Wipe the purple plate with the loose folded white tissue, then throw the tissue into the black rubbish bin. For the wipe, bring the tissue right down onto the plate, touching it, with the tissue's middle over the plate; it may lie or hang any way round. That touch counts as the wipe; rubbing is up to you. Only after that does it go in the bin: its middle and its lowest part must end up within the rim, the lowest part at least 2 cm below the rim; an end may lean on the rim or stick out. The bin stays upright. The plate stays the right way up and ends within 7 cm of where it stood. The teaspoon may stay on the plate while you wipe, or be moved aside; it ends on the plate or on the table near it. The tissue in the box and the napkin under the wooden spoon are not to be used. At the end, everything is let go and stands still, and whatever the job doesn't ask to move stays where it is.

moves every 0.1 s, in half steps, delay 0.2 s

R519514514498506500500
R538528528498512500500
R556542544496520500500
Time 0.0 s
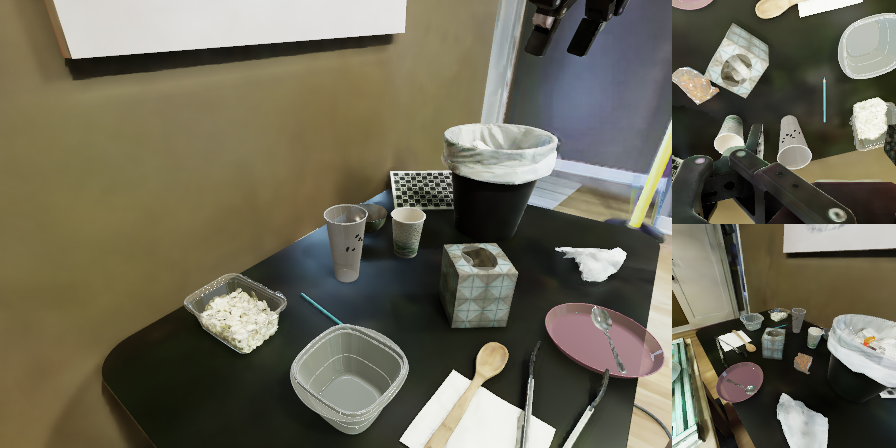C529 R562517366481597517417494444089e673464286

R569550553498524500500
R575552557498526500500
R560536542502520500500
R560534542502520502500
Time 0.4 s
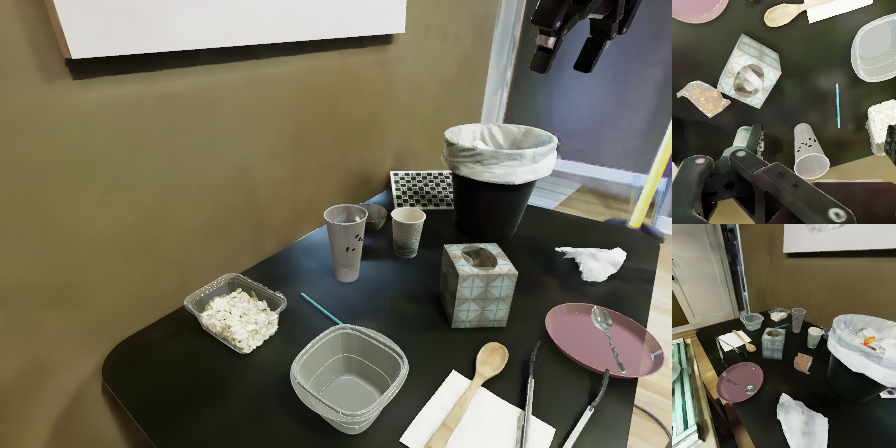C529 R569524372484598514413493452089e673464285

R564536542502522502500
R574542549502524500500
R560534540502520500500
R560536542502520500500
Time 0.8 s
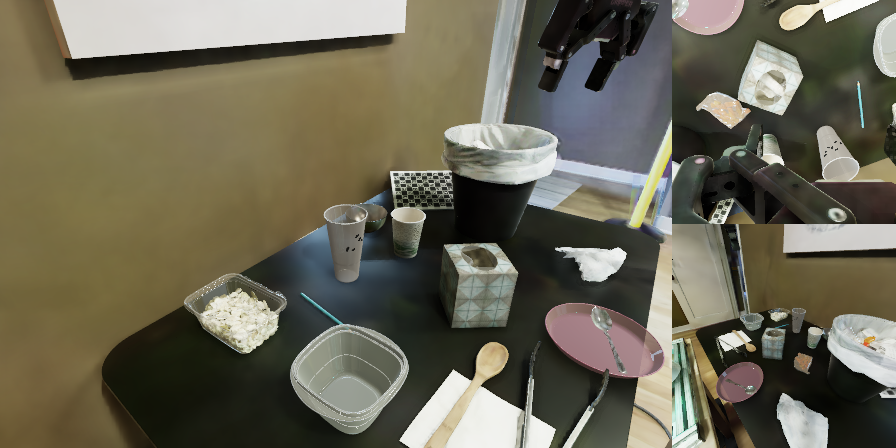C529 R577530377485598514409492460089e672465283

R562538544502522500500
R572544551502524500500
R559534540502520500500
R560536542500520500494
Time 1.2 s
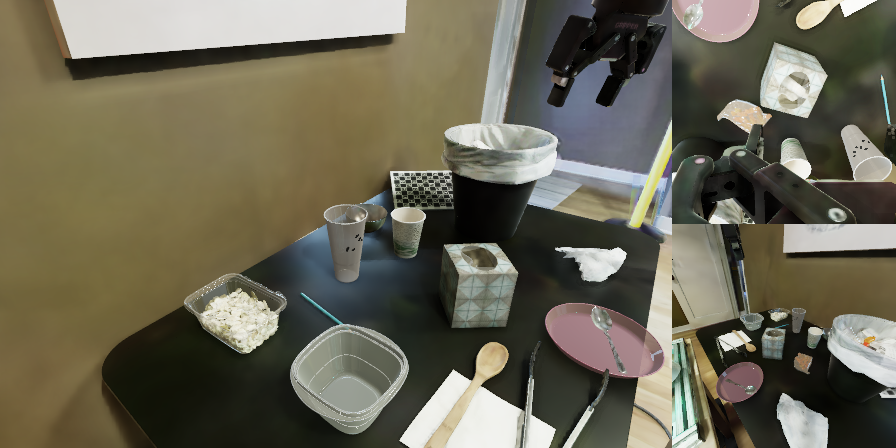C529 R585536383487598514405492469089e671465281

R562540544500520500494
R572546551500524498495
R556538542500520498500
R558540544500520498500
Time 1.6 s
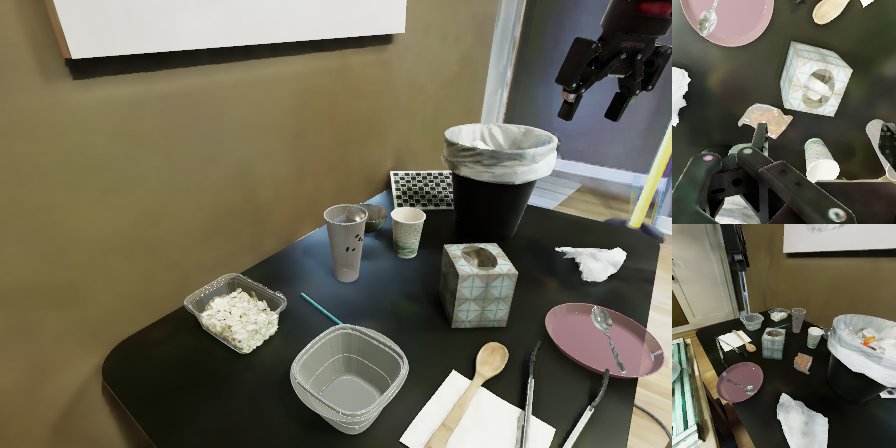C529 R594542389488598514403491479083e669465281

R560542548498520498500
R569548555498524498500
R556538544498520498500
R556542545498520498500
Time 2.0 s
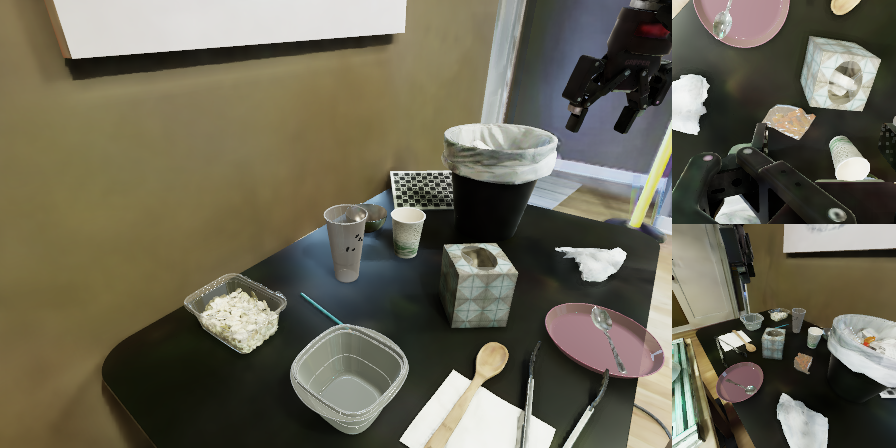C529 R602548395489599513401491488083e665463282

R560544548498520498500
R569550553498522498500
R556540544498518496500
R558542544498520496500
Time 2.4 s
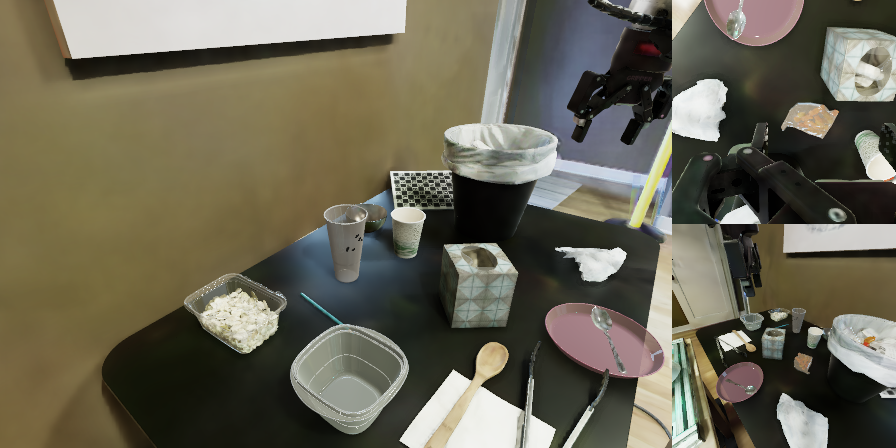C529 R608553400490599513401491496083e662460285

R560544546496520496500
R569550553496524498500
R556540544496518498500
R558542546496520496495
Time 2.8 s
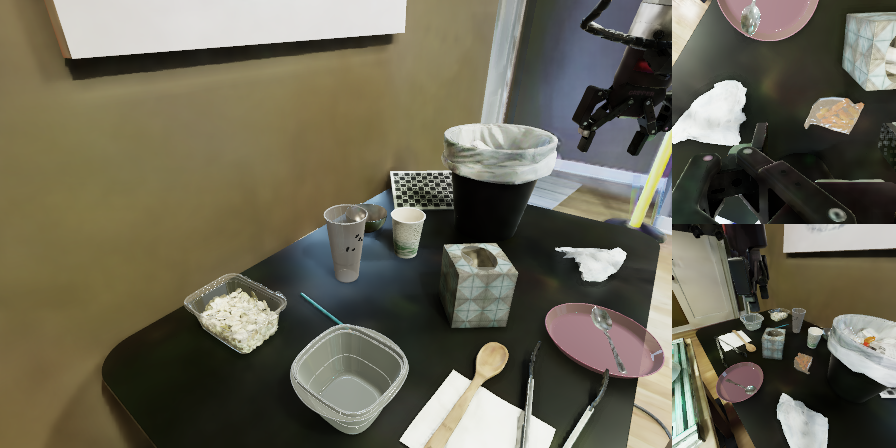C529 R617560406492599512401491507083e657457291

R560542550496520496495
R567546557496524496500
R556536549498518496500
R560540550496520496500
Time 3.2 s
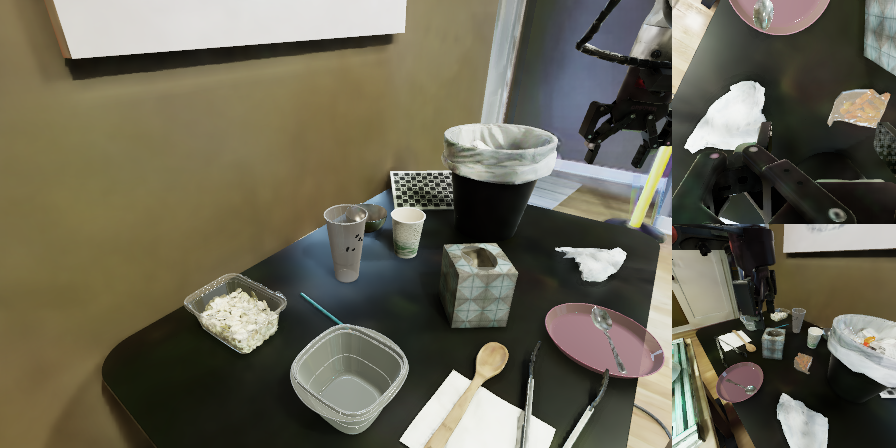C529 R625567411493599510402491516077e654454298

R561544554496520496500
R569550559496524496500
R558540548496518496500
R558544550494520495500
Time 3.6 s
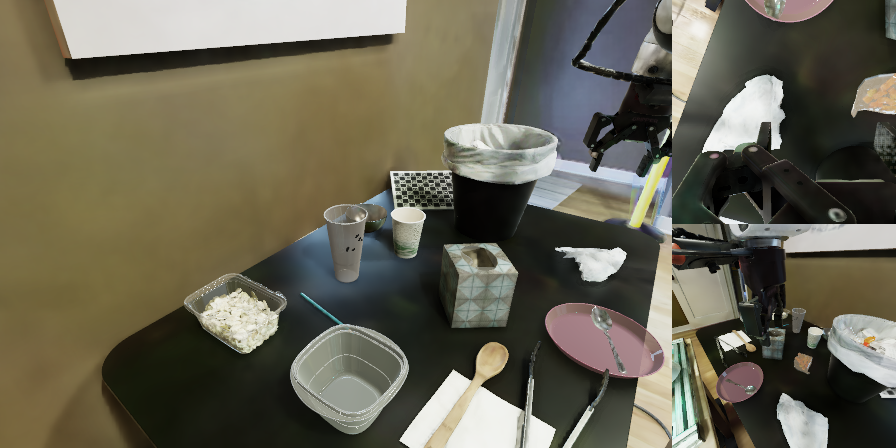C529 R631573416494599509403492524077e651452307

R559546552494520495500
R567554559496524496500
R556544547496518496500
R556548549496520498500
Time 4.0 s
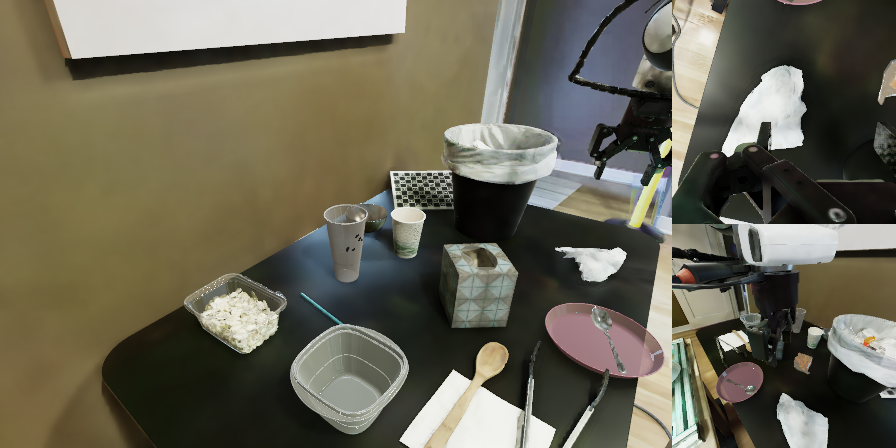C529 R640580423496600508406494534077e649450319

R555550551496522498500
R561556556496526500500
R550544547496520500500
R552550549496520500495
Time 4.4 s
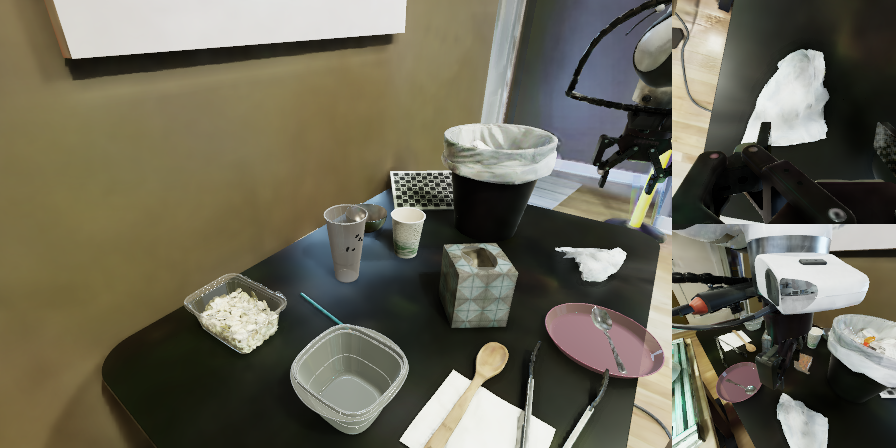C529 R647587428498600506410495543077e647451330

R553552551496520500495
R561560556496524500495
R552548547496518500500
R554552547496516498500
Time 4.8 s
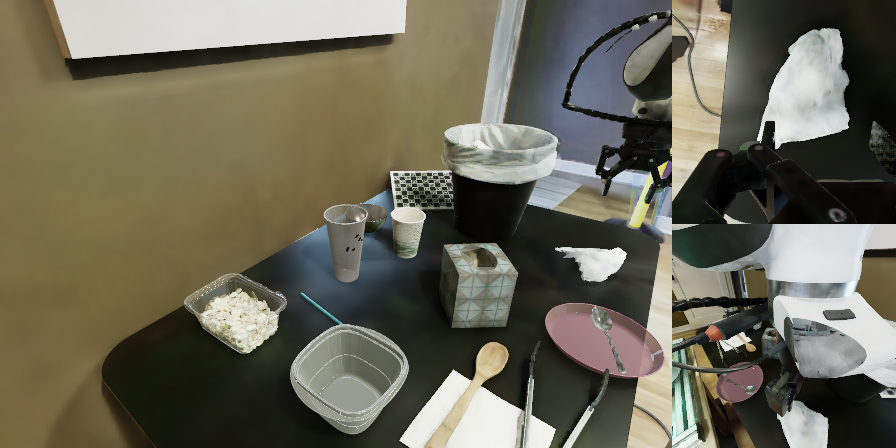C529 R654594434498600504415496553072e645453342

R552550547496516500500
R552550547496516500500
R550546543496514500500
R541536536498510500500
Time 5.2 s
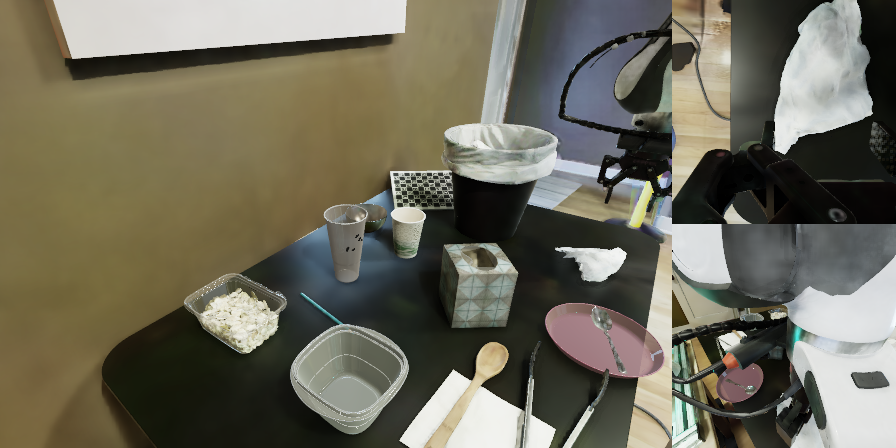C529 R661602438499600502420498560072e644457352

R531530531500508500500
R525524529500508500500
R522518524500506500500
R520516522
